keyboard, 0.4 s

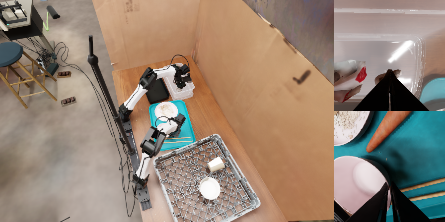R 29 1242 572, -11 97 22, 91 19 -37, 4. L 124 1227 993, 26 96 7, 31 -2 -95, 0. Camera 1277, 0 85 53, 100 0 0

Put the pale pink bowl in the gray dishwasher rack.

R> r30 x4 L> a3 r29 s2 z12
